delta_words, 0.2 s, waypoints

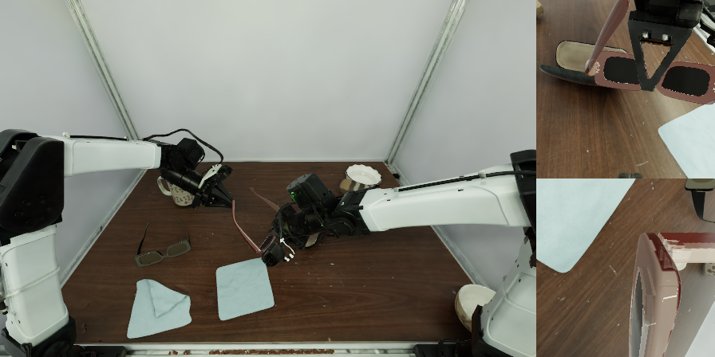R 12 479 355, -63 71 31, -64 -70 33, 4. L -103 428 410, 85 48 -22, -24 -2 -97, 0. Camera 580, 0 63 77, 100 0 0

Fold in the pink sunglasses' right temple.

R left 5 up 7 away 8 tipaway 2 ccw 1 tipleft 2 close 4
